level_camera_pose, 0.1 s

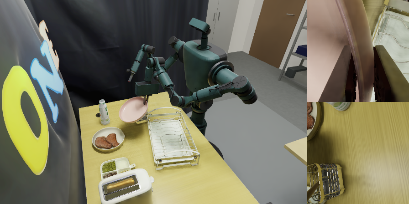R -186 727 1368, -40 75 -52, -16 51 85, 86. L -51 740 1079, -12 99 -8, 91 14 40, 8. Camera 962, 0 56 83, 100 0 0
R454682592460575448484551585086 L487685520488599492591514540008

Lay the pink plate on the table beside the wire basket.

R452678589466576445489555583086 L484685518482598497596519521000
